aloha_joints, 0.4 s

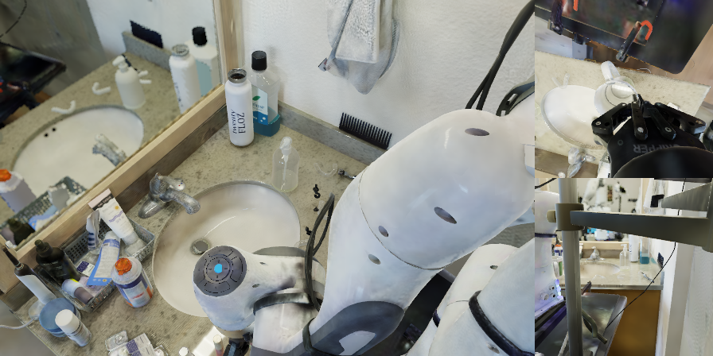R joints 13 -9 22 -165 -9 153 20, 283 176 117, 1 -13 -99, -36 92 -12, 6. Camera 56 347 942, 46 -44 -77, -69 -72 0
[0.232, -0.159, 0.382, -2.885, -0.150, 2.667, 0.345, 0.07]

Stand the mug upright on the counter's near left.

[0.209, -0.092, 0.394, -2.876, -0.248, 2.746, 0.425, 0.00]
